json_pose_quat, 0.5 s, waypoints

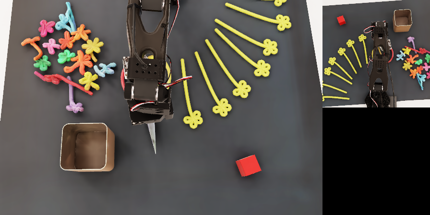R 273 -17 15, 3 0 -100, -21 98 0, 13. Camera 385 14 561, -24 -1 -97, -4 100 0
{"arm": {"position": [0.273, -0.017, 0.015], "rotation": [0.016, -0.103, 0.995, 0.000], "gripper": 0.013}}

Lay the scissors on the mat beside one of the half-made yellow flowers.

{"arm": {"position": [0.273, -0.017, 0.012], "rotation": [0.017, -0.103, 0.994, 0.000], "gripper": 0.000}}
